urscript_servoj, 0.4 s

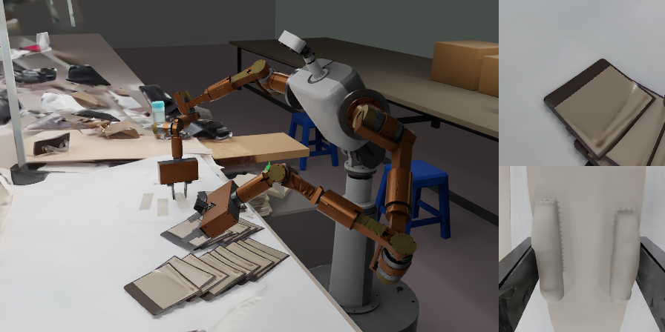R joints -11 44 42 -102 63 97 149, 665 -307 40, 0 0 -100, -100 0 0, 40. L joints 25 36 -66 -115 -43 61 -38, 792 404 254, 71 -39 -59, -39 -91 13, 84. Base. Head -8 57. Camera 1062 1572 862, -33 -88 -34, -94 35 0
servoj([-0.1928, 0.7643, 0.7321, -1.7878, 1.0991, 1.6985, 2.6086]) # right
rq_move(133) # right
servoj([0.4388, 0.6260, -1.1477, -2.0109, -0.7419, 1.0563, -0.6666]) # left
rq_move(0) # left
set_base([0.000, 0.000, 0.0000])
set_head([-0.1310, 0.9977])

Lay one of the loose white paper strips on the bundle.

servoj([-0.1723, 0.7598, 0.7383, -1.8093, 1.1254, 1.7325, 2.6208]) # right
rq_move(255) # right
rq_move(2) # left
set_base([0.000, 0.000, 0.0001])
